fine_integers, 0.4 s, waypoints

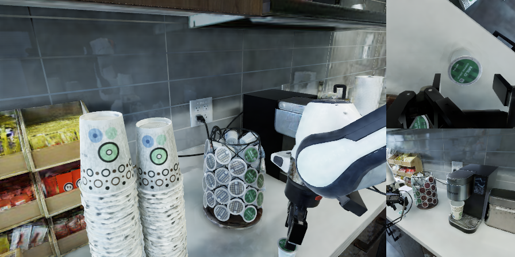R 402 65 75, 10 7 -99, -58 81 0, 69. Camera 147 495 514, 80 -51 -32, -54 -84 -4
40246,6491,7535,-9240,28802,500,6921

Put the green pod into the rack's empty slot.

40477,6654,4293,-9163,28853,583,6927
